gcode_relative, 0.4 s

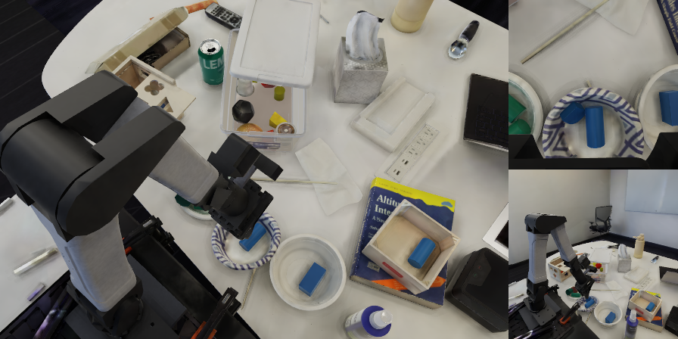R 248 -28 97, 34 -21 -92, -6 -98 20, 40. Camera 77 -204 836, 35 29 -89, 65 -76 1

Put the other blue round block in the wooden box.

G91 G1 X0.3 Y0.2 Z0.3 A-0.1 B-0.3 C0.3 S40.1
